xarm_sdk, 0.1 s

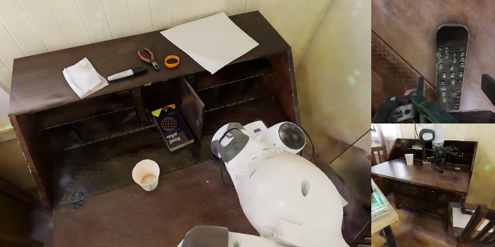R 592 -79 42, 24 14 -96, -95 26 -20, 76. Camera 197 69 837, 55 9 -83, 15 -99 0
arm.set_servo_cartesian([592.1, -79.1, 41.6, -168.2, 11.2, -102.8])
arm.set_gripper_position(732)

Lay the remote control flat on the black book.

arm.set_servo_cartesian([595.5, -77.6, 21.9, -168.6, 11.1, -104.0])
arm.set_gripper_position(728)
